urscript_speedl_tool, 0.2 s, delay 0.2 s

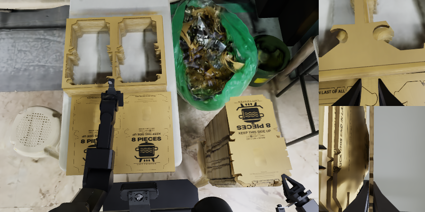R 491 1099 79, -49 7 87, -2 -100 7, 4. L -215 1250 496, 2 73 68, 100 1 -3, 23. Camera 1324, 0 95 32, 100 0 0

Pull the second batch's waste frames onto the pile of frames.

speedl(in_tool([0.002, 0.003, 0.005, 0.61, 0.01, 0.02]), a=5) # right
rq_move(129) # right
speedl(in_tool([-0.062, 0.013, 0.053, 0.00, -0.03, 0.00]), a=5) # left
rq_move(194) # left
